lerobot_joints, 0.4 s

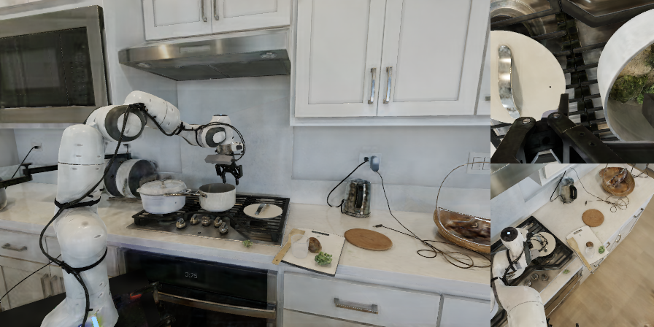R joints 11 8 7 -103 1 125 -15, 627 203 205, 19 11 -98, -50 87 0, 70. Camera 54 -817 515, 54 83 -18, 84 -55 -1
{"j1.pos": 10.9, "j2.pos": 8.2, "j3.pos": 6.6, "j4.pos": -103.5, "j5.pos": 1.3, "j6.pos": 124.6, "j7.pos": -14.5, "grip.pos": 80}

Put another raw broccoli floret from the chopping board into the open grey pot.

{"j1.pos": 7.9, "j2.pos": 7.5, "j3.pos": 4.1, "j4.pos": -105.0, "j5.pos": 3.8, "j6.pos": 124.4, "j7.pos": -13.8, "grip.pos": 80}
